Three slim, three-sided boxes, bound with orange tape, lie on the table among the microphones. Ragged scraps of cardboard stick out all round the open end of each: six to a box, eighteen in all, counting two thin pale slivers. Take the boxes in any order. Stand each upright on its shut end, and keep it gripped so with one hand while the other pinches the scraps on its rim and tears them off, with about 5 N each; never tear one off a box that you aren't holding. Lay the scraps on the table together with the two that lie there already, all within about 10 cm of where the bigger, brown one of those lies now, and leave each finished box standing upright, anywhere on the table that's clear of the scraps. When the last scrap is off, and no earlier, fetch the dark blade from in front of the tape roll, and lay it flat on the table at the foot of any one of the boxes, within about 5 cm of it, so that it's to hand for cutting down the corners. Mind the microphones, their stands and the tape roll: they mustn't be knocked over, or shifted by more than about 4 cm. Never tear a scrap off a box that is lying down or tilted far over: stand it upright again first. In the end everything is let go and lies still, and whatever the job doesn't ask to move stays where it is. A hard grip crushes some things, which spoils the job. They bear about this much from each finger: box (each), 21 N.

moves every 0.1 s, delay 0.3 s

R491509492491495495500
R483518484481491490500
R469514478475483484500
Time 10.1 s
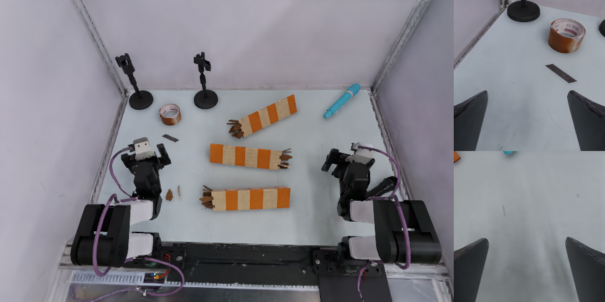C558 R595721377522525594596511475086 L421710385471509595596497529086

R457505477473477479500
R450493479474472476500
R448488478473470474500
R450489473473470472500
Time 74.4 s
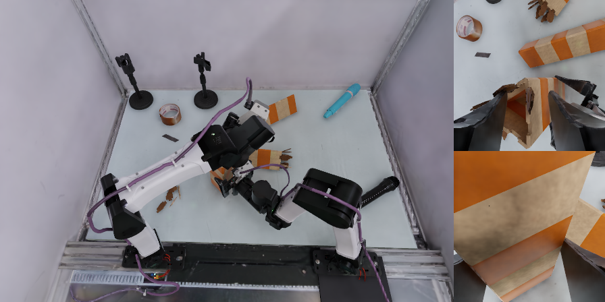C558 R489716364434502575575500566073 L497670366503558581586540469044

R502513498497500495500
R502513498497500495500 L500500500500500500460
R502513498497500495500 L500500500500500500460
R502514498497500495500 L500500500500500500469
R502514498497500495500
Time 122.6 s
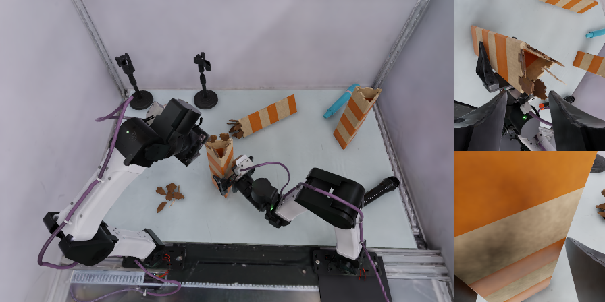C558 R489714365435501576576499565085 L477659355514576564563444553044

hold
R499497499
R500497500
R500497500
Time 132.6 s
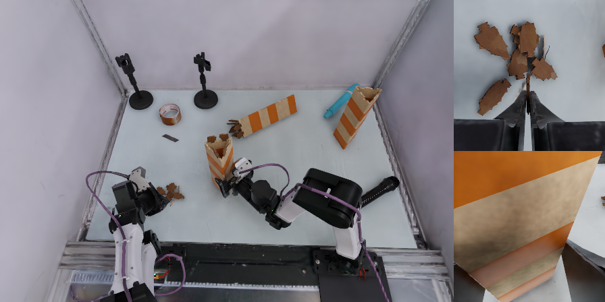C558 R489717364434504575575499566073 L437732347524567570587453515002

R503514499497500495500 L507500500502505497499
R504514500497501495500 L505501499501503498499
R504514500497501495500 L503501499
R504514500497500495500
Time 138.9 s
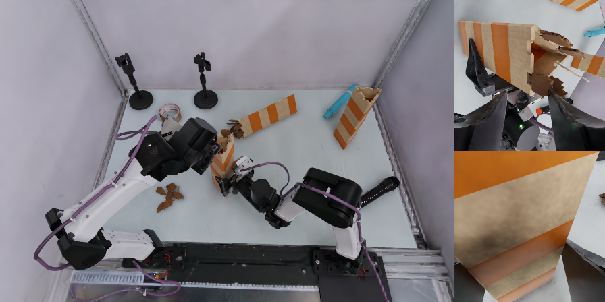C558 R489717365436504577577503564073 L484670355516572567560439552040

R503514496499498493500 L511491495500505495472
R503514496499499493500 L509487490500506495472
R503514496498499493500 L507490488499506496482
R503514496499498493500 L506493486498506497492
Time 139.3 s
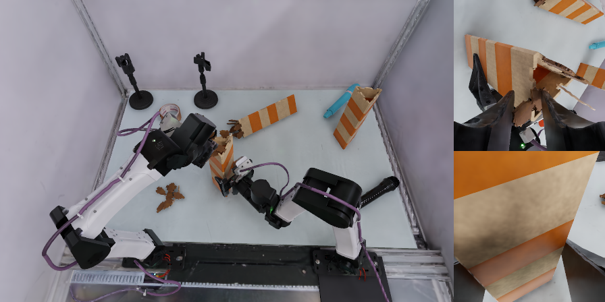C558 R489717365436504576576502564073 L482673361510573568560441554018

R503514496499499493500 L506493486498506497492
R503514496499499493500 L506493486498506497492
R503514496498499493500 L508490488504517503492
R503514497498499493500 L510487491510527508492
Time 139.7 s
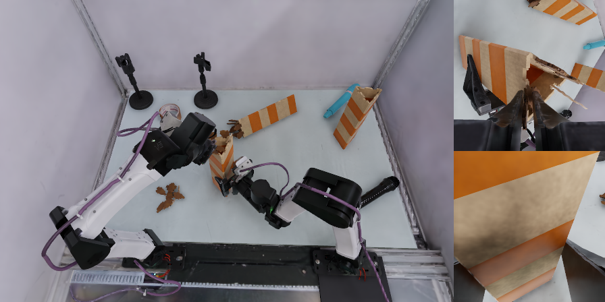C558 R489717365436504576576502564073 L482672361511572569559440554008

R503514497498499493500 L510485491517538514493
R504514497498499494500 L511485494522544517494
R504513498498499495500 L507482492522543518494
R504513499497500495500 L503482490519541519495
R505513499497500496500 L497476487514530514500
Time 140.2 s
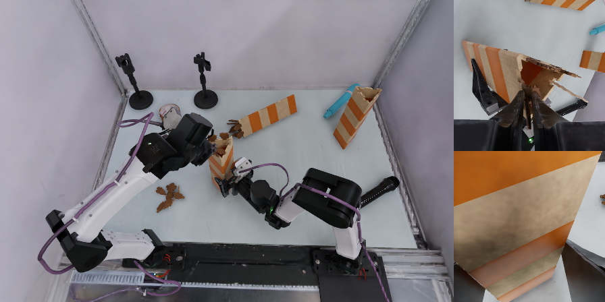C558 R489718364435504576576500565073 L483671360518568571573442537006

R506514500496501496500 L492468486510521507500
R506514500496501496500 L483484481506519504500
R506513500496501496500 L476498479504519501496
R506513500497501496500 L466527484503519502496
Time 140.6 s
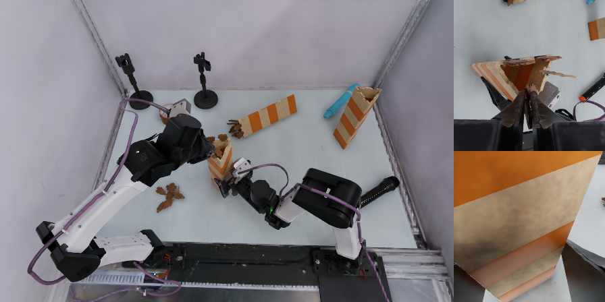C558 R488717364434504575575498566073 L482667358532561573588453501005

R506513500497501496500 L465548492502520502496
R505513500497501496500 L469561506503520502496
R505513500497501496500 L476561518506521500496
R505513500497501496500 L481558524510522499496
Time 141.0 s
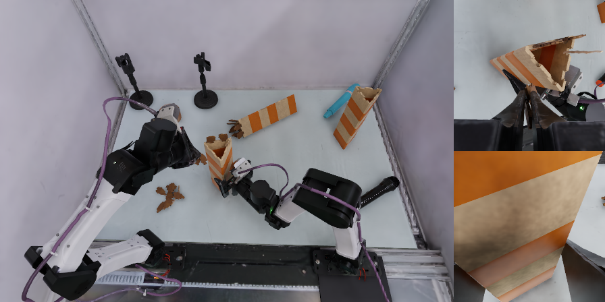C558 R488718364434504575575499566073 L470671353536562570590458491005

R505513499497500496500 L482556528513522499496
R505513499497500496500 L480555530515521499496
R505513499497500496500 L476555533515520499496
R505513499497500496500 L479553530514517498496
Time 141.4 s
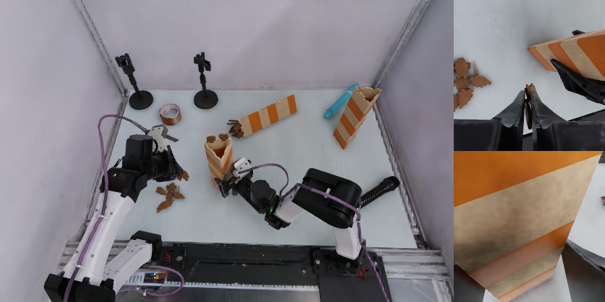C558 R488718364434504575575499566073 L455697355537569562592462487005

R505513499497500496500 L483550527514514498496
R505513499497500496500 L495538517512511497496
R505513499497500496500 L501526511510508496496
R505513499497500496500 L505507512511506496496
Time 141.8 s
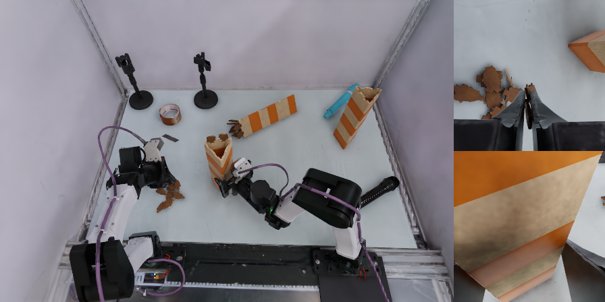C558 R488718364434504575575499566073 L444722360542572556591462481005

R505513499497500496500 L505499510509504497496
R505513499497500496500 L503498507507503499496
R505513499497500496500 L502498505506503499496
R505513499497500496500 L502498505505502499496
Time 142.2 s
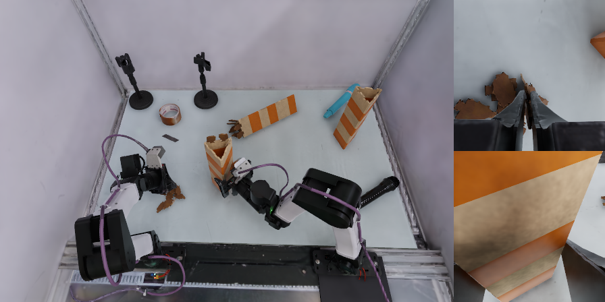C558 R488718364434504575575499566073 L444732361547569556588460475004

R505513499497500496500 L502498505505502499496
R505513499497500496500 L501498504504502499496
R505513499497500496500 L501498503503501499496
R505513499497500496500 L501498502
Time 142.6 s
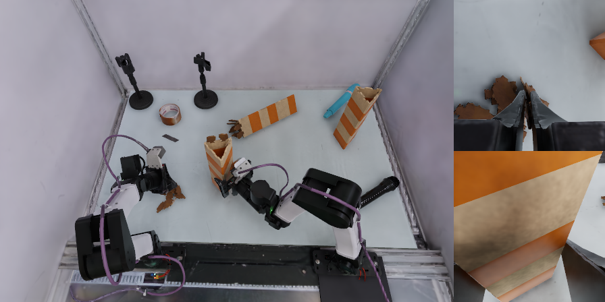C558 R488718364434504575575499566073 L444732361548567557588460473004

R505513499497500496500 L501498501
R505513499497500496500
R505513499497500496500
R505513499497500496500
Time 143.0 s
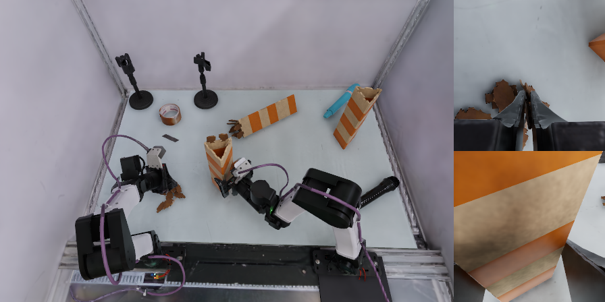C558 R488718364434504575575499566073 L444732362548566558587461471004

R505513499497500496500
R505513499497500496500 L500499500500500500522
R505513499497500496500 L500499500500500500522
R505513499497500496500 L500499500500500500520
R505513499497500496500
R505513499497500496500
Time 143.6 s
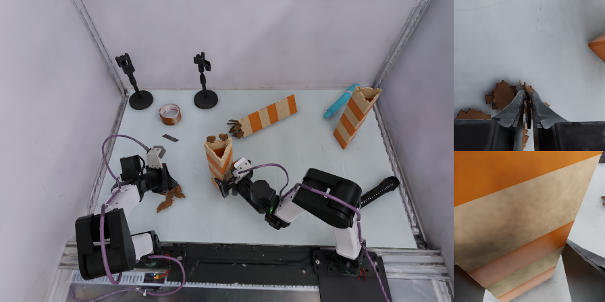C558 R488718364434504575575499566073 L444732362548565558587461471024

R505513499497500496500
R505513499497500496500
R505513499497500496500 L501487493495498500524
R505513499497500496500 L502475487490496501524
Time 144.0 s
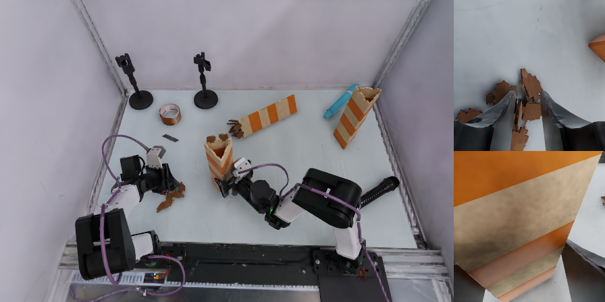C558 R488718364434504575575499566073 L444732362548565558587461471026

R505513499497500496500 L507451485491494507517
R505513499497500496500 L512433486493493513500
R505513499497500496500 L523428480495494517500
R505513499497500496500 L524431474495492519500
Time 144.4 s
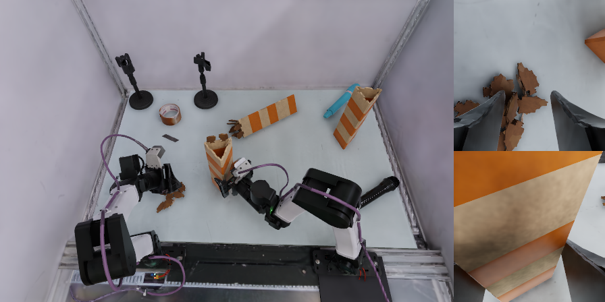C558 R488718364434504575575499566073 L444728361547567557588461474049

R505513499497500496500 L524439471497491522500
R505513499497500496500 L522442472499490524500
R505513499497500496500 L521444474504489527500
R505513499497500496500 L518444478507488528500
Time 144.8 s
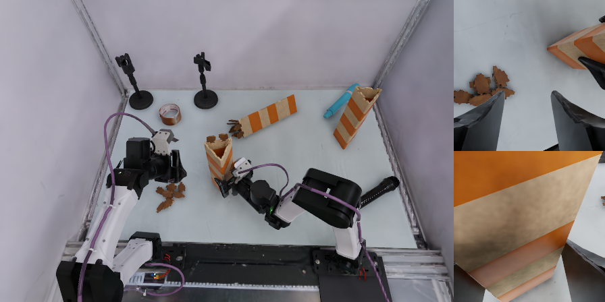C558 R488718364434504575575499566073 L454702358539570560592475469049

R505513499497500496500 L520445481513488531500
R505513499497500496500 L522447484517489534500
R505513499497500496500 L532449487523493533500
R505513499497500496500 L540449490528496530500
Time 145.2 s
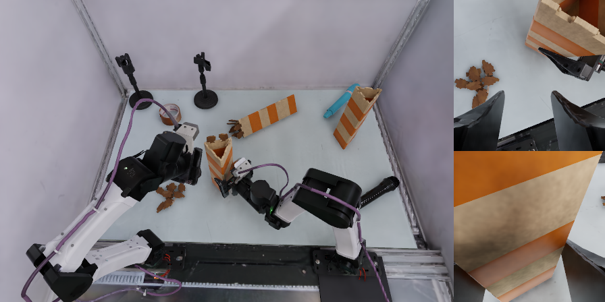C558 R488718364434504575575499566073 L469681348530572563592495462049

R505513499497500496500 L538468512524496522500
R505513499497500496500 L535483532520495515500
R505513499497500496500 L516500546513494508500
R505513499497501496500 L510505548508497503500
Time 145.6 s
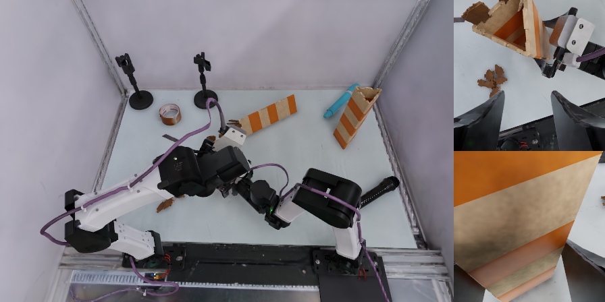C558 R488718364434504575575499566073 L492666340514565574586530458049

R505513499497500496500 L504504542506499500500
R505513499497500496500 L502506535505500500500
R505513499497500496500 L501502525505499500500
R505513499497500496500 L498498518505498500500
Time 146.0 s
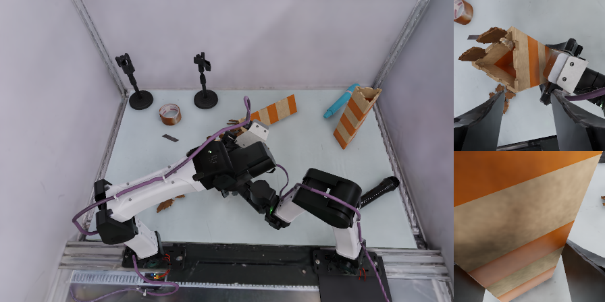C558 R488718364434504575575499566073 L495670353505562579586538465049

R505513499497500495500 L498494512505498499500
R505513499497500496500 L498495508504498500500
R505513499497500496500 L498496505504498500500
R505513499497500496500 L498496503504498500500
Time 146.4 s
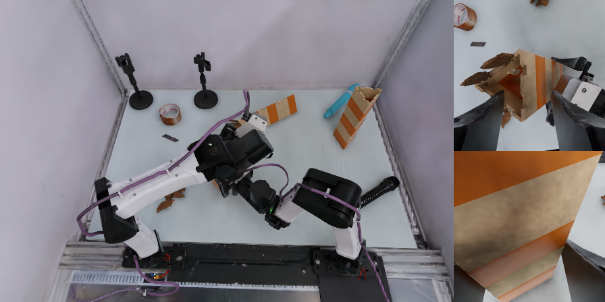C558 R488718364434504575575499566073 L495672358504561579586539466049

R505513499497500496500 L498496503504498501500
R505513499497500496500 L498496503503498501500
R505513499497500496500 L497496503503498501500
R505513499497500496500 L498496503503499501500
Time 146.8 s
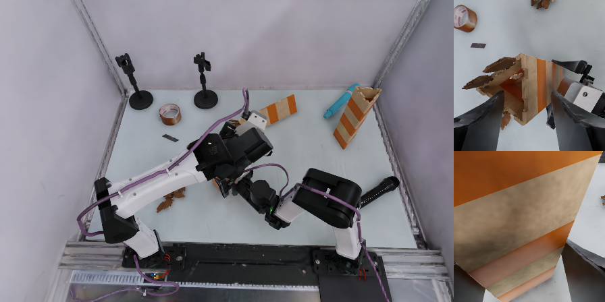C558 R488718364434504575575499566073 L495671359504560580586538466049

R505513499497500496500 L498496502503499500500
R505513499497500495500 L499497502
R505513499497500496500
R505513499497500496500
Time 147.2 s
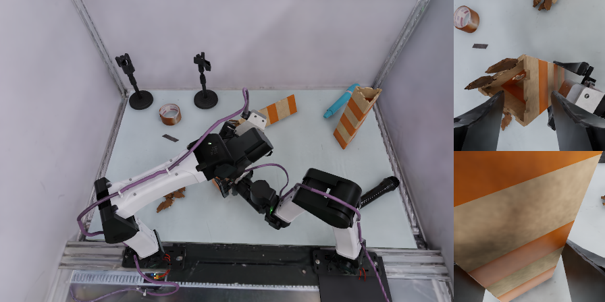C558 R488718364434504575575499566073 L495671359503559581586539468049

R505513499497500496500
R505513499497500495500
R505513499497500495500
R505513499497500496500 L496496494500499500478
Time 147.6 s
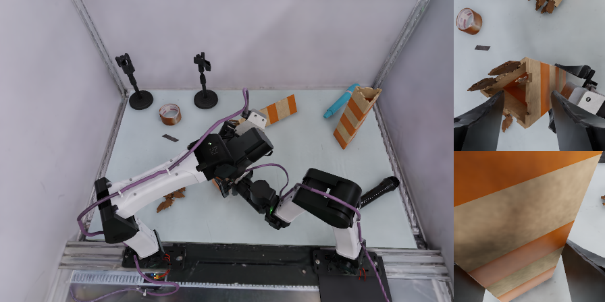C558 R488718364434504575575499566073 L495671360503558582586540469049

R505513499497500496500 L493492490501497500478
R505513499497500496500 L494496490500498501484
R505513499497500495500 L497500491498499501500
R505513499497500495500 L499500494498500500472
R505513499497500496500 L499500496498500500472
